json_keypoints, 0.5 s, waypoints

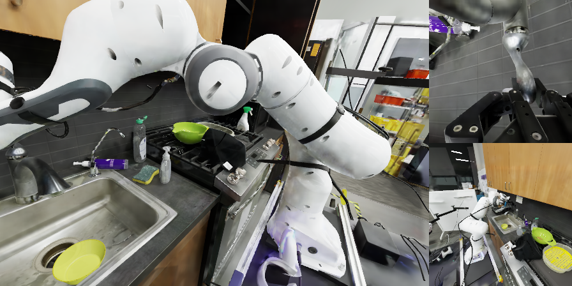R 767 390 389, 67 -46 -58, 60 80 5, 24. Camera 64 504 607, 41 -83 -37, -86 -49 14
{"arm": {"points": [687.2, 444.9, 459.6, 754.3, 372.0, 388.4, 780.5, 407.3, 390.5]}}

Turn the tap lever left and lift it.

{"arm": {"points": [681.4, 450.4, 455.2, 757.1, 389.8, 383.7, 768.7, 406.6, 384.7]}}
